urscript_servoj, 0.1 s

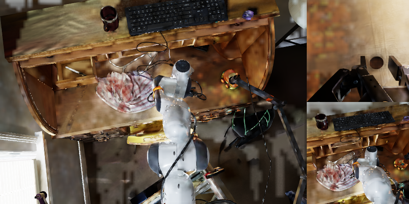R joints -21 40 -15 -99 13 137 -9, 555 -370 25, -1 0 -100, 55 83 0, 41. Camera 291 -42 1385, 19 -12 -98, -54 -84 0
servoj([-0.3582, 0.7037, -0.2579, -1.7224, 0.2293, 2.3984, -0.1485])
rq_move(137)

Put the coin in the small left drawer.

servoj([-0.3664, 0.7366, -0.2490, -1.6941, 0.2389, 2.4111, -0.1534])
rq_move(139)
